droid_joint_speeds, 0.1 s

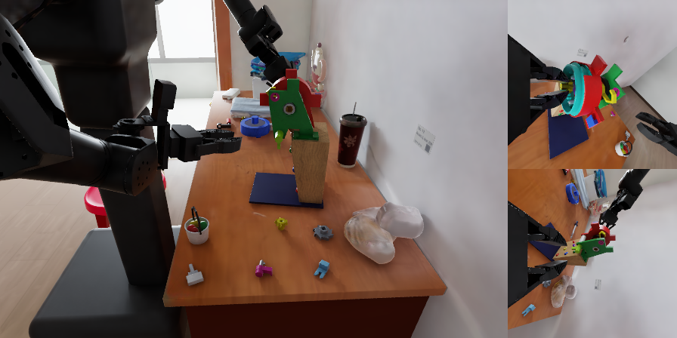R joints 143 -103 -70 -131 -27 -29 -47, 283 -136 251, 84 50 -21, 52 -86 1, 34. L joints 67 128 33 -105 27 -18 2, 465 88 272, 35 -78 -52, -74 11 -67, 19. Camera 307 -780 552, 3 86 -51, 100 -4 -1

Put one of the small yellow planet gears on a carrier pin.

[0.00, 0.00, 0.00, 0.00, 0.00, 0.00, 0.00, 0.63, -0.02, 0.01, 0.01, -0.01, 0.05, 0.03, -0.05, 0.86]
